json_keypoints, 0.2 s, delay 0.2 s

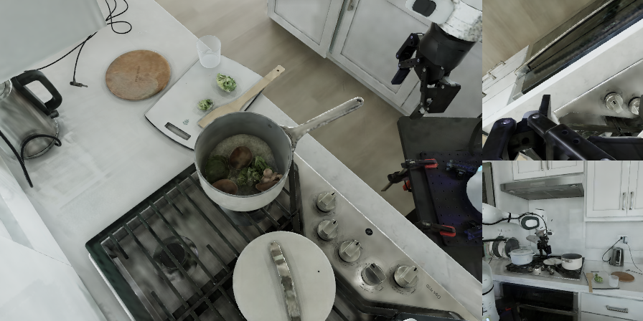R 399 -41 229, 11 10 -99, -16 98 9, 86. Camera 716 376 774, 0 -46 -89, -100 -1 0
{"arm": {"points": [386.2, -53.2, 347.2, 407.5, -93.2, 223.9, 390.9, 11.6, 233.1]}}

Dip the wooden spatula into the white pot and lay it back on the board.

{"arm": {"points": [395.6, -125.5, 361.2, 436.4, -158.3, 240.8, 406.5, -56.5, 250.0]}}
